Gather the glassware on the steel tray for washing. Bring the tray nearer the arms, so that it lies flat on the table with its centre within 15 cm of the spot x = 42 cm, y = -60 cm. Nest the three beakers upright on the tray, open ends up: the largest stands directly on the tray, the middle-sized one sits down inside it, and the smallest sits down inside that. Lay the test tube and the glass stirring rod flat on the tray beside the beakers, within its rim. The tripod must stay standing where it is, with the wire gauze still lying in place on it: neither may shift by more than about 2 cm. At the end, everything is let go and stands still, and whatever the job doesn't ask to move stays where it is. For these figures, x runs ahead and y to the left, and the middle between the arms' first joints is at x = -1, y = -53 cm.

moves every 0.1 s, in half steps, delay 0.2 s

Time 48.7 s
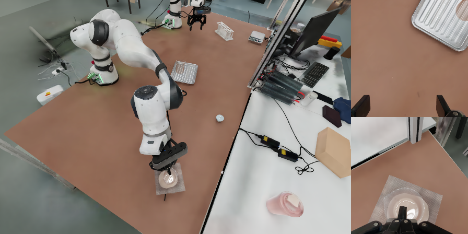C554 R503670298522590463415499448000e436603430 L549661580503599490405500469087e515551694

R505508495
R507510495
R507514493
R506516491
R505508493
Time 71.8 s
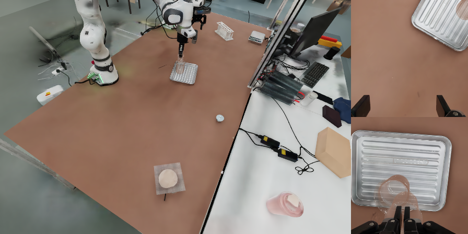C554 R519676514499600501489501401008e415554493 L549661580503599490405500469087e515551694

R504496509500502500513
R504498509498502500513
R505498513498500500513
R505496513498500500513
R503496506500500500513
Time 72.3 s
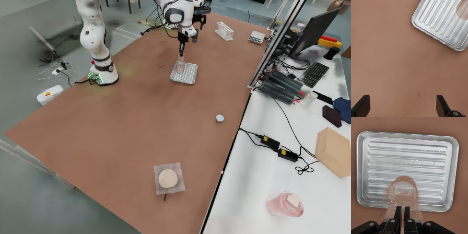C554 R520677518499600501488501401008e417555493 L549661580503599490405500469087e515551694

R501496496500500500513
R499496496500500500513
R500496498500500500513
R500496500498500500513
R500496500498500500513
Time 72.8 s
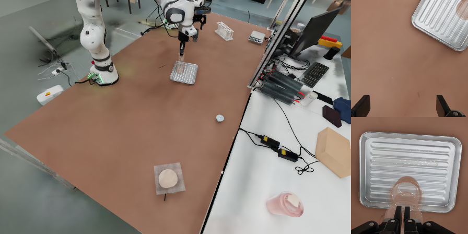C554 R520677519499600501488501401008e418555494 L549661580503599490405500469087e515551694

R500496498498500498513
R500498498500500498513
R500500498500500500513
R500500500500500500513
R500500500500500500513
R500500500500500500513
